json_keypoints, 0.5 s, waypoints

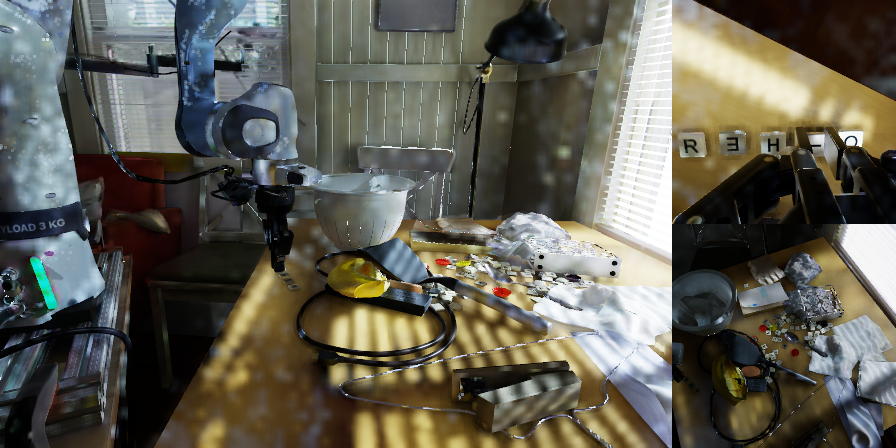R 367 78 16, 0 1 -100, 0 100 1, 17. Camera 151 -671 315, 40 88 -27, 91 -42 1
{"arm": {"points": [366.9, 77.0, 136.4, 366.9, 59.0, 16.3, 366.8, 96.4, 16.5]}}

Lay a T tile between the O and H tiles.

{"arm": {"points": [367.3, 76.8, 136.5, 367.5, 50.9, 16.4, 367.4, 103.3, 16.6]}}
